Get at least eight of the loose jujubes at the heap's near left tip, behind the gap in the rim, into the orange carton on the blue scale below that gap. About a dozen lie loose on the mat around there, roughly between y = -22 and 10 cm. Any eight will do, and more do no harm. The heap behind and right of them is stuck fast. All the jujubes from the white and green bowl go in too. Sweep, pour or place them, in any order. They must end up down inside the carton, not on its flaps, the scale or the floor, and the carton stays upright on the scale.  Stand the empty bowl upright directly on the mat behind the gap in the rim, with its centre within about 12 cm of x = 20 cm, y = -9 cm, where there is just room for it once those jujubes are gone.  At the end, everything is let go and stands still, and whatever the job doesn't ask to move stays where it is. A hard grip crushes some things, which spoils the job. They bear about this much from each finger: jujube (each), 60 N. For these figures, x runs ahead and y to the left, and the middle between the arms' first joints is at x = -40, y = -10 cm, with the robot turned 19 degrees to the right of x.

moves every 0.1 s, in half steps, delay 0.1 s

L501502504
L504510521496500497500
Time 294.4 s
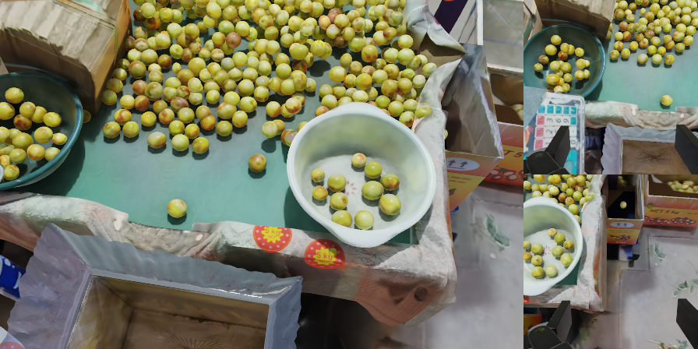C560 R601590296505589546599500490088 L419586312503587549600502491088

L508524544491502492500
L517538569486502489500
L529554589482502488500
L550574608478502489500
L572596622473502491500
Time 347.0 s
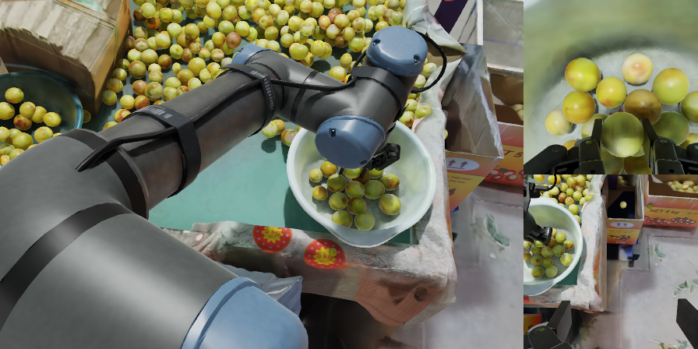C560 R601590296505589546599500490088 L547679350500600500598500478035

L500500500500500502521
L500500502500500502521
L500504500500500500514
hold
hold
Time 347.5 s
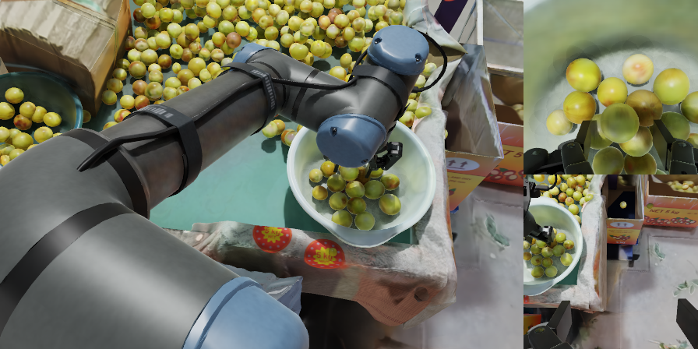C560 R601590296505589546599500490088 L547679350500600500598500478056

hold
hold
L463454513
L392370532500496500500
L363334534
L411392519
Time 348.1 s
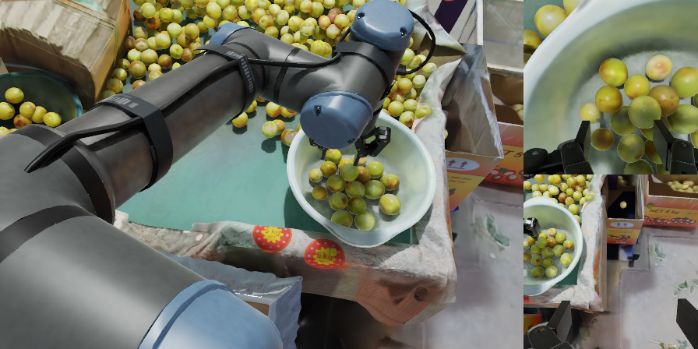C560 R601590296505589546599500490088 L531660354500600500598500480056

L473468503
hold
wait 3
L479506512500498500500
L422520542500492500500
L343540575500486500500
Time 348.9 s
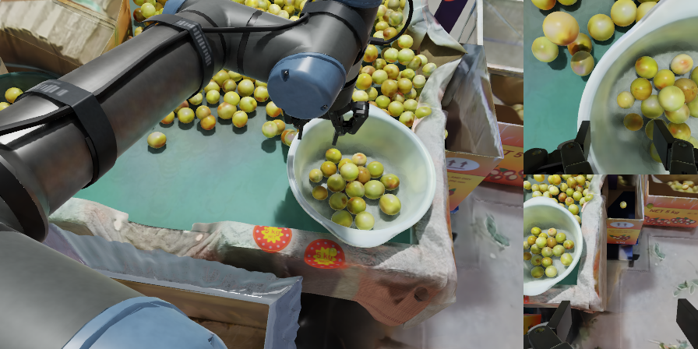C560 R601590296505589546599500490088 L525659357500600500598500482056

L272556592500480500500
L230564586500478500500
L219564563500478500500
L234558535500480500500
L281546514500482500500
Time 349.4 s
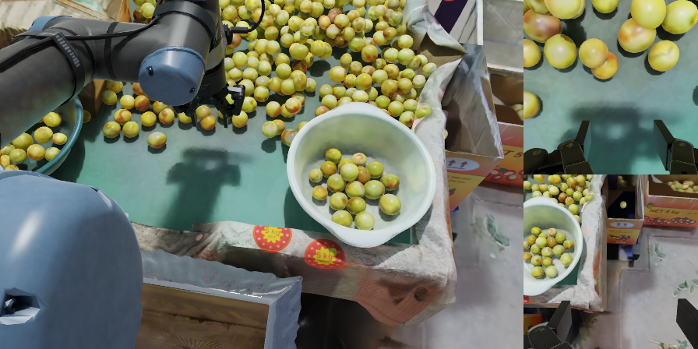C560 R601590296505589546599500490088 L461674374500600499600500499056

L359530503500488500500
L437512500
L486502499
hold
hold
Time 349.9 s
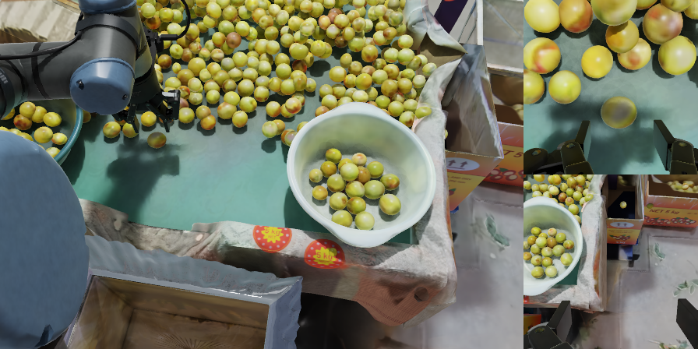C560 R601590296505589546599500490088 L449677374500600500600500503056

hold
L500524502500498500500
L500570502500494500500
L498592500500492500500
L498562498
L498520498
hold
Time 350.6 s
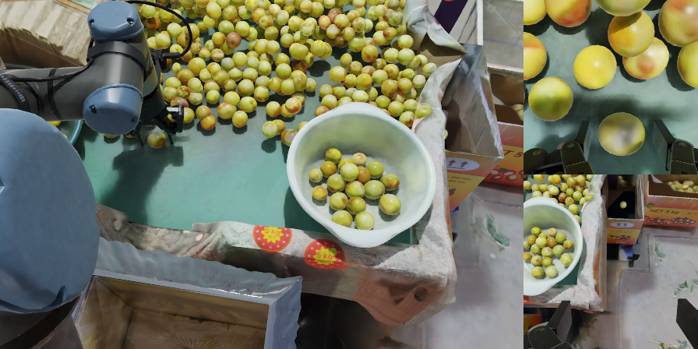C560 R601590296505589546599500490088 L449689374500600500600500507056

hold
hold
L500502500500500500460
L500502500500500500460
L500502500500500500460
L500502500500500500462
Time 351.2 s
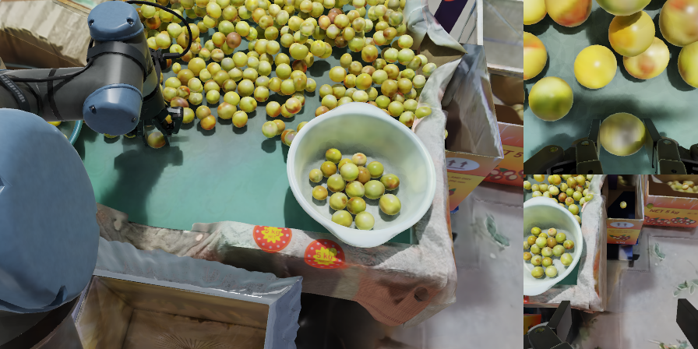C560 R601590296505589546599500490088 L449689374500600500600500507038

L500500500500500500462
L500500500500500500462
L533486498500502500490
L614446490500510500490
L720392470500518500490
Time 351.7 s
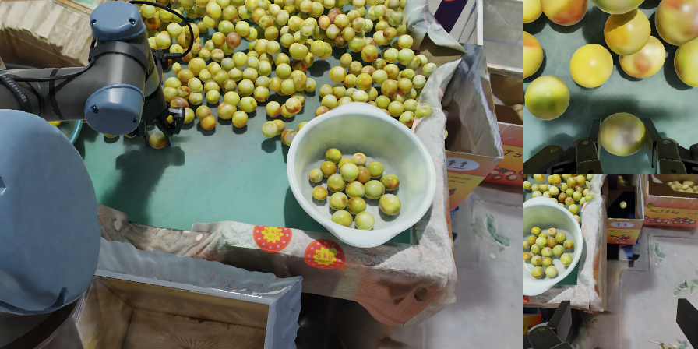C560 R601590296505589546599500490088 L461684372500600499600500503038

L790346435502526500490
L698392445500516500490
L688392423500516498490
L677396408500516498490
L680392401502518498490
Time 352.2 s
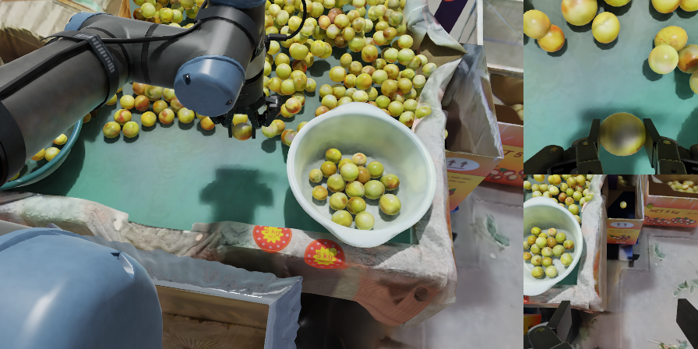C560 R601590296505589546599500490088 L511657355500600499599500488038

L579448450502508500490
L518484489
L500496502
L502496502
L500496500
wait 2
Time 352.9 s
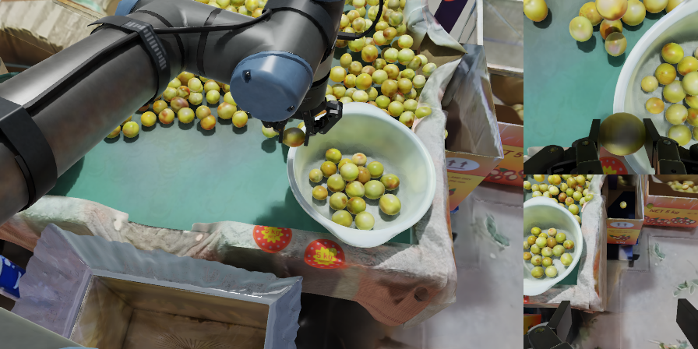C560 R601590296505589546599500490088 L517653351500600500599500486038

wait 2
L551530490500504500490
L663602457500512500490
L758672410500520500490
L688630425500516500490
L623592436500510500490
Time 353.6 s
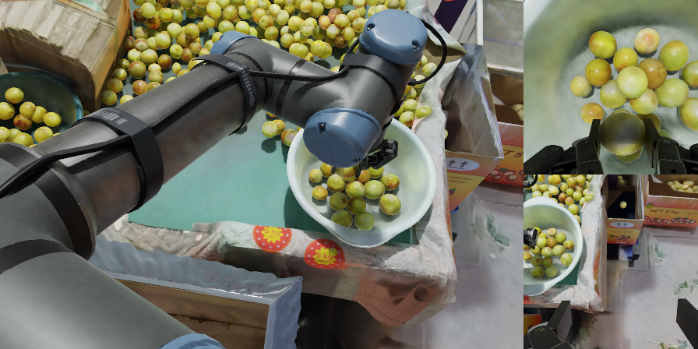C560 R601590296505589546599500490088 L551675339500600500597500477038

L546534474
L537528479
hold
hold
hold
L500500502500500500514
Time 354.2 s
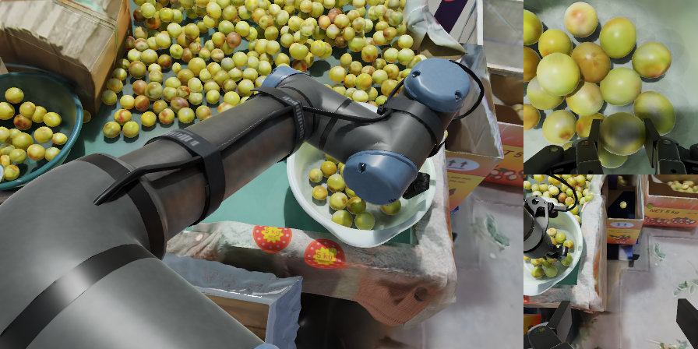C560 R601590296505589546599500490088 L557679335500600500597500475038

L500500502500500500512
L500500502500500500512
L500502500500500500506
hold
hold
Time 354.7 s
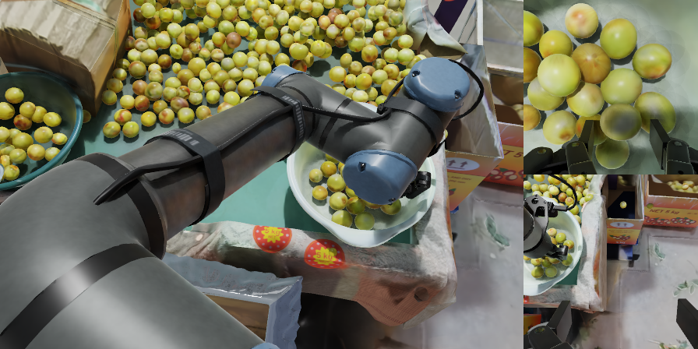C560 R601590296505589546599500490088 L557679336500600500597500475051

hold
L478486506497496495500
L426448522496482481500
L361400534493464464500
L317368529496450450500
L311366510498448447500
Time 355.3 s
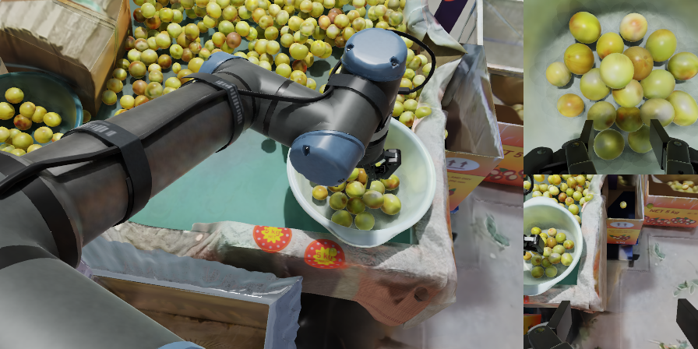C560 R601590296505589546599500490088 L536665340519598498598481494051

L338386493503456452500
L396424488505470466500
L454466493503486484500
L490492498
hold
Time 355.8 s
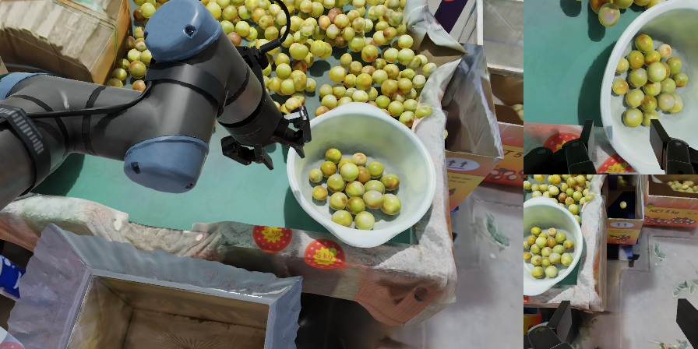C560 R601590296505589546599500490088 L514650339541591506590459514051

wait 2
L506516503
L519558508
L535612511
L546644507
L543640500
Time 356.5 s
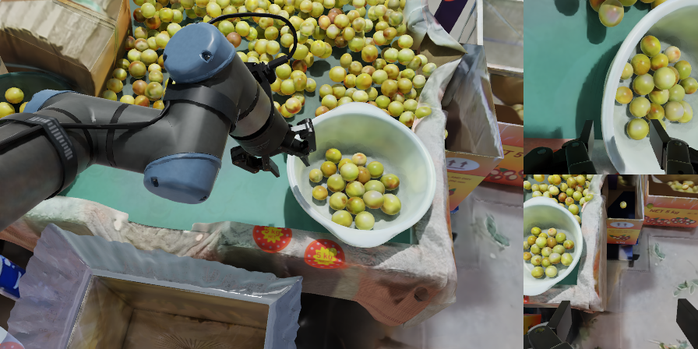C560 R601590296505589546599500490088 L520669341541591507590458514051

L529600496
L511548494
L503512496
hold
hold
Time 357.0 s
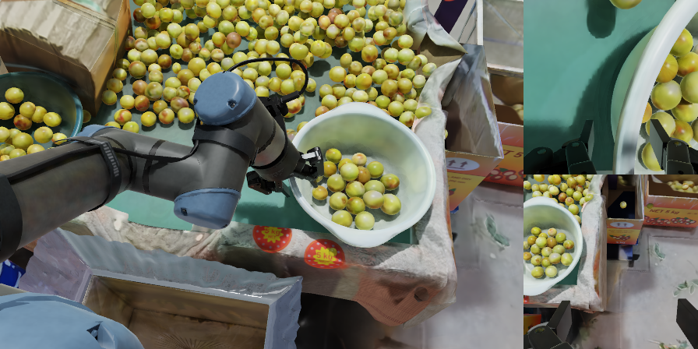C560 R601590296505589546599500490088 L523679340541591506590459514051

hold
L498500500500500500460
L498500500500500500460
L500500500500500500460
L500500500500500500469
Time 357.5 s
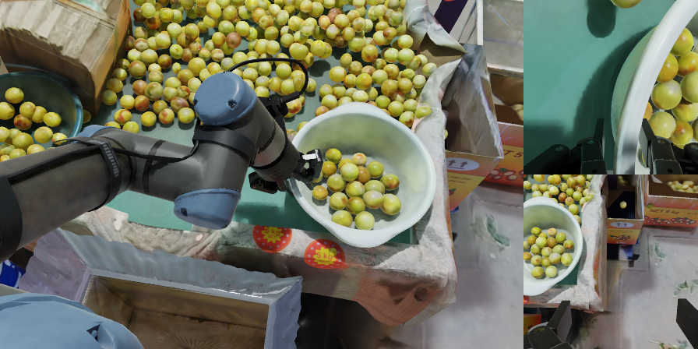C560 R601590296505589546599500490088 L523679340541591506590459514014

L500500500500500500485
L500500500500500500488
L500500500500500500488
L500500500500500500488
hold
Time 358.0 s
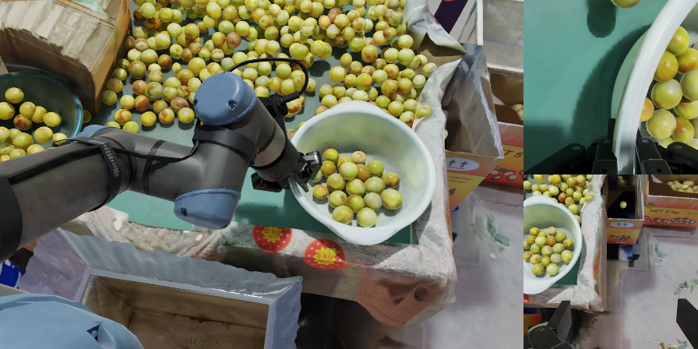C560 R601590296505589546599500490088 L523679340541591506590459514012

L502472502
L501410504
L501350504
L500356500
L500422498
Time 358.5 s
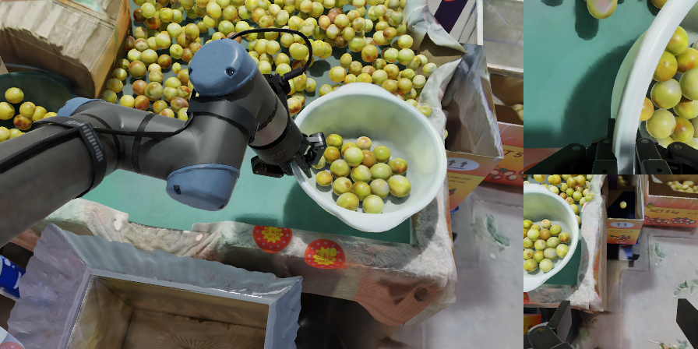C560 R601590296505589546599500490088 L523658340541591506590459514012

L500478500
hold
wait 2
L495496503502502500490
L483490503506506503490
L460480504510512510490
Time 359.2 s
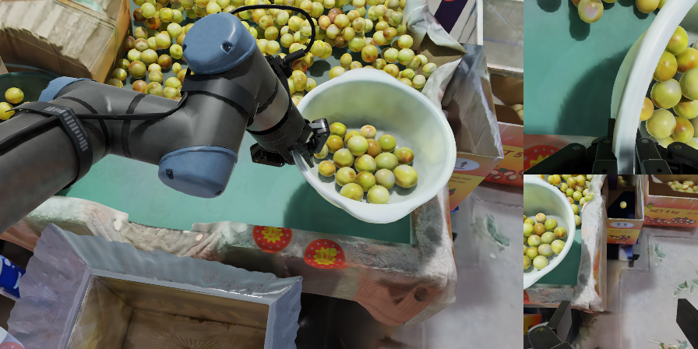C560 R601590296505589546599500490088 L521655341540591507591460511012

L440470503517518516490
L420460501520524522490
L405452498524528525490
L391446493522532531490
L382442489522536533490
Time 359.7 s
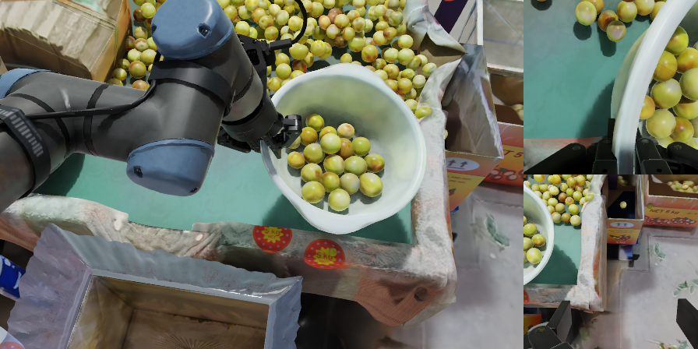C560 R601590296505589546599500490088 L503646341526595515596475489012

L375438482521538539490
L370436477519540540490
L370434468516540542490
L373434463510540541490
L378438458508538542490
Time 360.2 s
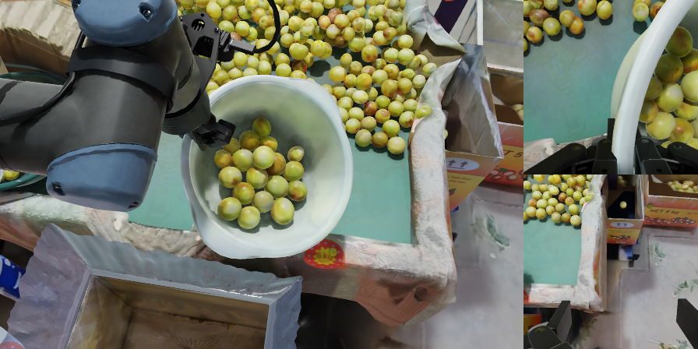C560 R601590296505589546599500490088 L471629334499597525588513455012

L386442455504534540490
L399448456503530537490
L412454458500526533490
L430464464497522526490
L447472471496516520490
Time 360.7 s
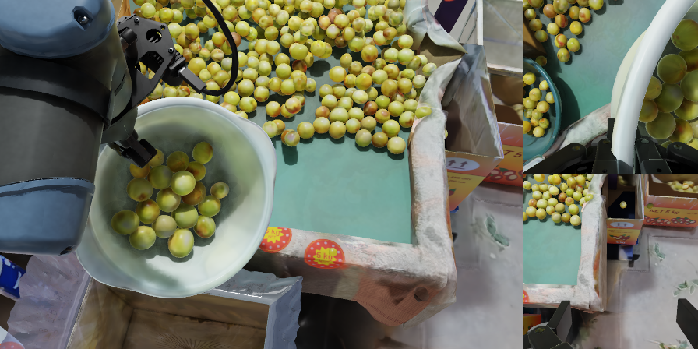C560 R601590296505589546599500490088 L452619326481594528571533438012

L469484482498510512490
L485494491499504506490
L496500497
hold
hold
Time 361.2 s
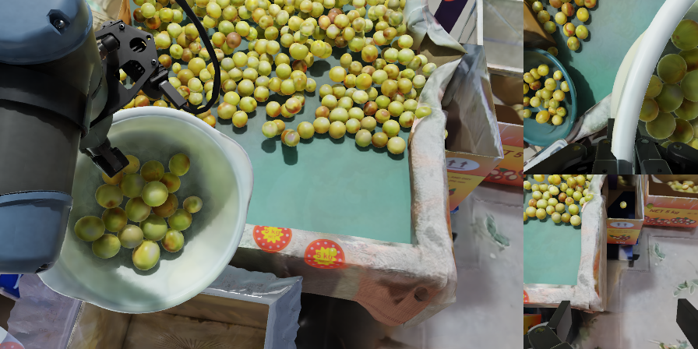C560 R601590296505589546599500490088 L448617323477593528567536435012

hold
L498502498503500505490
L494502489511502514490
L486504477521504527490
L481498464532506535490
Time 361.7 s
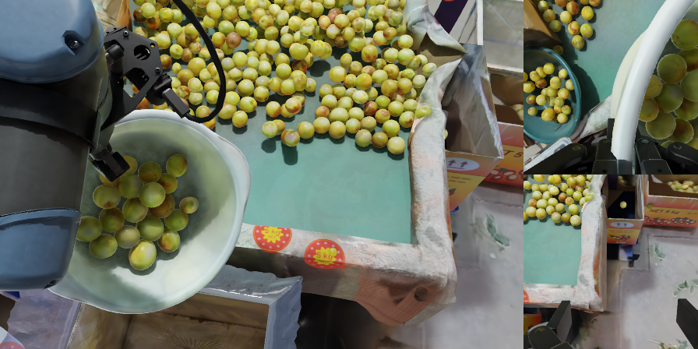C560 R601590296505589546599500490088 L446617321468587537561549438012

L477492451539504540490
L474482438545502541490
L471478429546500537490
L470476427543498531490
L474478436534496523490
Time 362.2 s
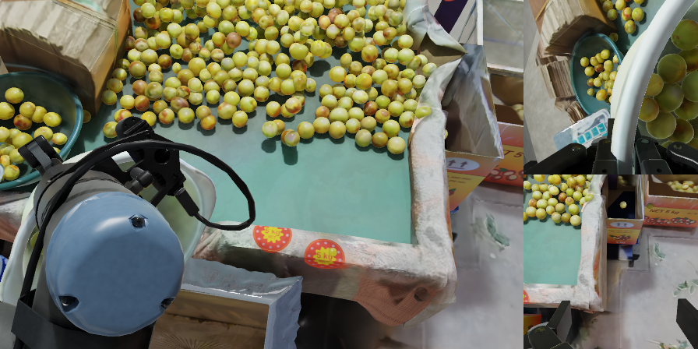C560 R601590296505589546599500490088 L440613306446558562542582460012

L482486456522496514490
L492494480509498506490
L499500494
hold
hold
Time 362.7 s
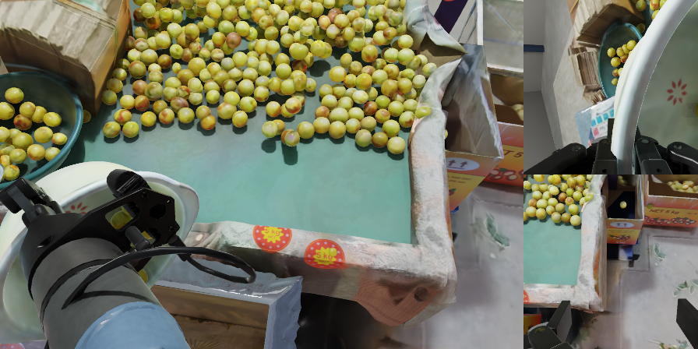C560 R601590296505589546599500490088 L438612302443551565538586466012

hold
hold
hold
L500496500502502502490
L500488498509502508490
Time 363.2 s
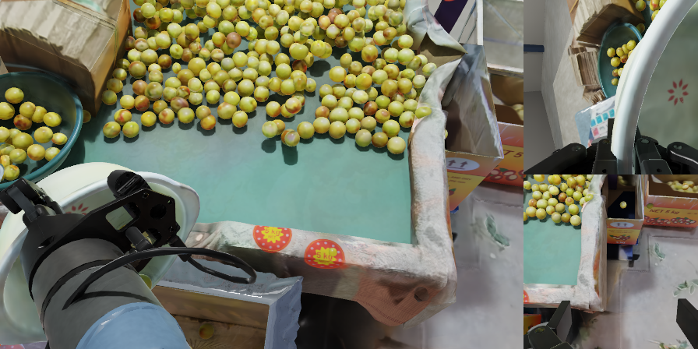C560 R601590296505589546599500490088 L438611302443550565537587467012

L501476494515504515490
L501468486522504523490
L499462473524502525490
L497464463526500523490
L494466456523498519490
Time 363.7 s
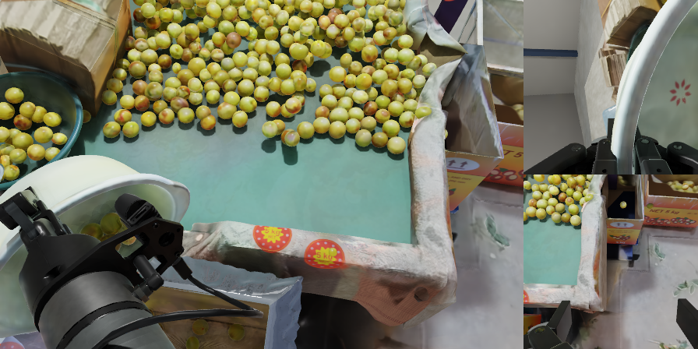C560 R601590296505589546599500490088 L438604298438530573523595481012

L492476460519498516490
L494486470510496510490
L496496487505498505490
hold
hold
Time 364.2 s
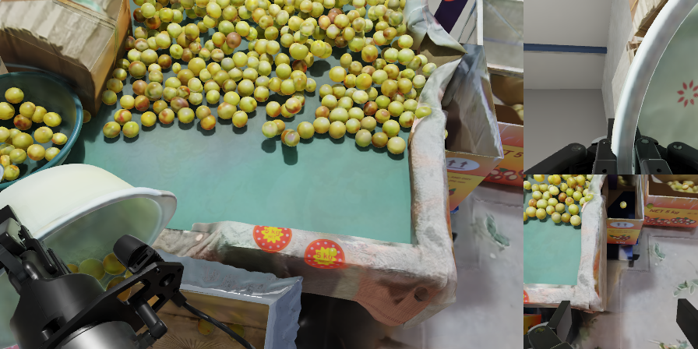C560 R601590296505589546599500490088 L437600292435518574516598491012

hold
hold
hold
hold
hold
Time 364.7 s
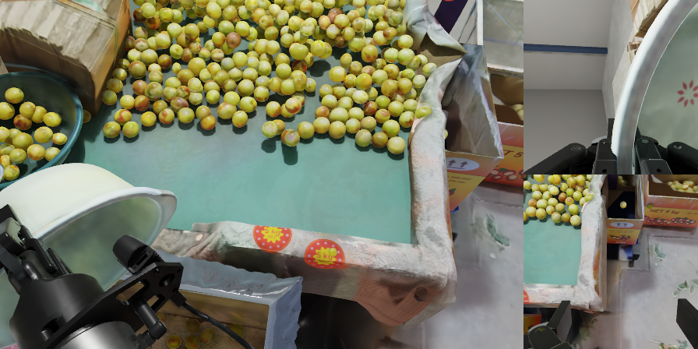C560 R601590296505589546599500490088 L437600292435518574516598490012

hold
hold
hold
hold
hold
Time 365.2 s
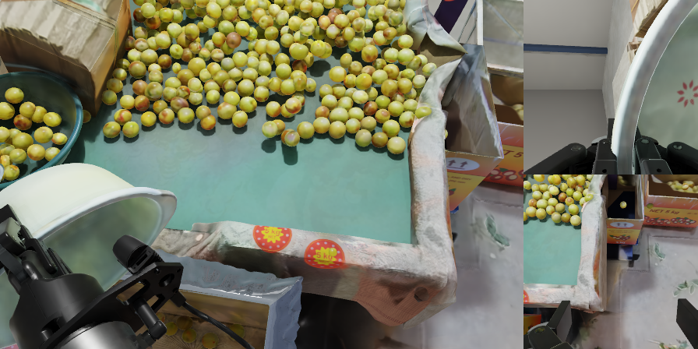C560 R601590296505589546599500490088 L437600292435518574516598490012

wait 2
L505502505496502501490
L514502521489504506490
L530502545477508512490
L546506568468510520490
L558512589456514526490
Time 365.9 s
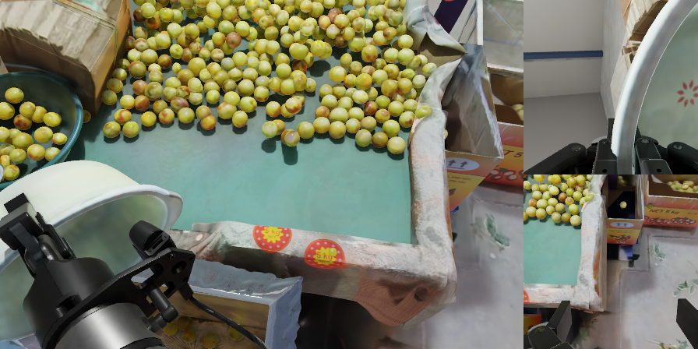C560 R601590296505589546599500490088 L442601299437523574509597477012

L567522605445518530490
L573530618437524532490
L577542625428528535490
L577554629424530536490
L575564627418532535490
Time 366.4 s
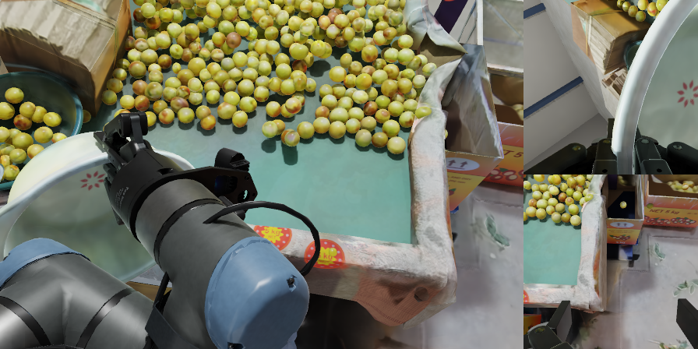C560 R601590296505589546599500490088 L460611329442547567473566430012

L570576620414536532490
L564584612413538528490
L558590601412540523490
L550592589413540518490
L545592574414540512490
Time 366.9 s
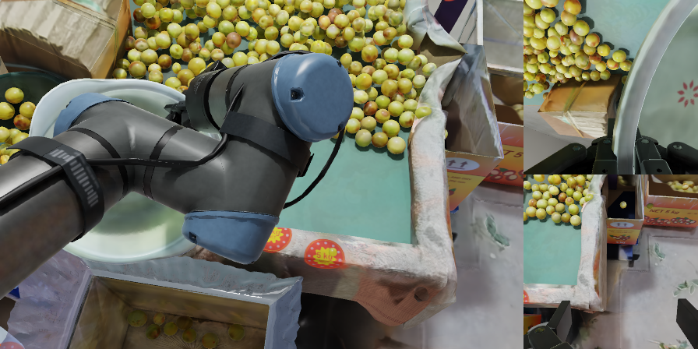C560 R601590296505589546599500490088 L473629351447573543443507418012

L537590560417540506490
L532584547422538501490
L527576538427534496490
L523568527436530494490
L519558518443526491490
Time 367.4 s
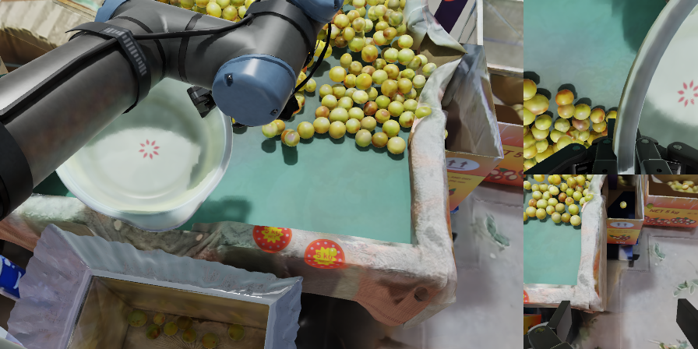C560 R601590296505589546599500490088 L480648362454589507422464448012

L514548511453522491490
L513536509461518490490
L509526504471514490490
L506514503483508495490
L502506500493502496490
